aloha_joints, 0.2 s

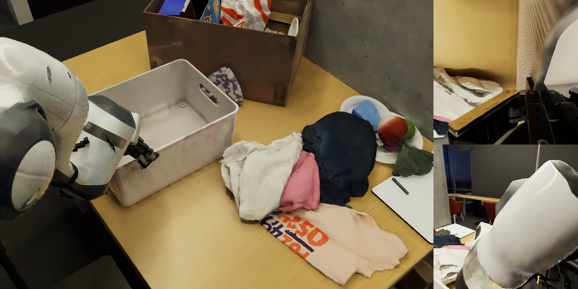R joints 30 25 10 -119 -79 158 111, 510 420 151, 57 7 -82, -1 100 8, 5. Camera 228 -278 959, 39 57 -72, 83 -56 0
[0.531, 0.443, 0.173, -2.083, -1.385, 2.758, 1.941, 0.05]

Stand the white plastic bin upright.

[0.526, 0.430, 0.176, -2.096, -1.385, 2.763, 1.943, 0.00]
